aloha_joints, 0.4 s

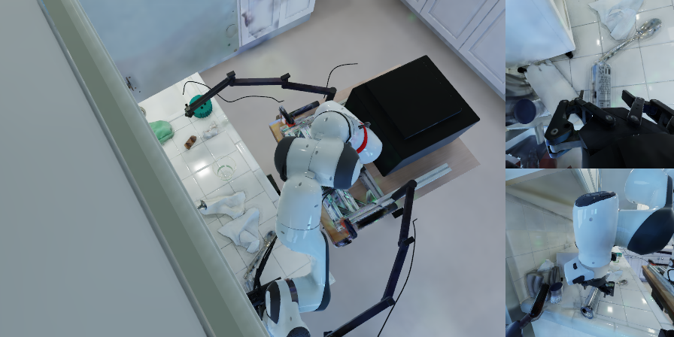R joints 15 36 29 -105 -44 118 -18, 494 328 57, 11 -40 -91, -99 4 -14, 88. Camera 523 327 1351, -17 -33 -93, -89 46 0
[0.270, 0.626, 0.501, -1.828, -0.774, 2.058, -0.306, 1.00]

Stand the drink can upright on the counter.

[0.291, 0.705, 0.472, -1.793, -0.814, 2.115, -0.254, 1.00]
